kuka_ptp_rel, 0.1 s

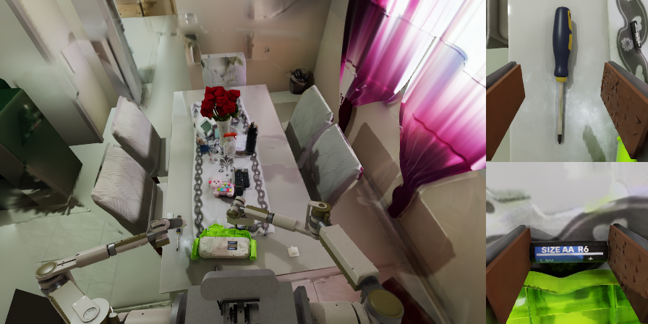R joints -25 100 -50 -112 -78 -109, 511 -13 16, 0 -1 -100, -15 -99 1, 50. L joints 23 37 -118 -44 74 -78, 488 336 129, 41 4 -91, 10 -100 0, 52. Camera -73 -2 1302, 64 -2 -77, -4 -100 0

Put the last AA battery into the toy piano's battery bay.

R: PTP_REL {A1 0.33, A2 0.15, A3 0.61, A4 0.28, A5 -0.04, A6 -0.47}
R: GRIP(40.2)
L: GRIP(52.1)
